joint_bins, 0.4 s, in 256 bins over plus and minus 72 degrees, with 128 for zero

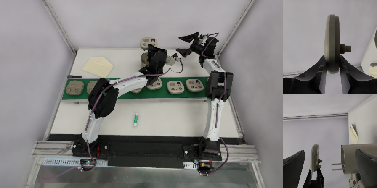R joints -4 147 120 25 -57 90, 637 -193 196, 61 79 -2, -4 0 -100, 88. L joints -45 123 98 20 -45 88, 513 -3 266, 99 1 -10, -10 2 -99, 23. Camera -124 11 844, 50 3 -87, 5 -100 -1

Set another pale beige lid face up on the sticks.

128 128 128 128 128 128 255 128 128 128 128 128 128 32
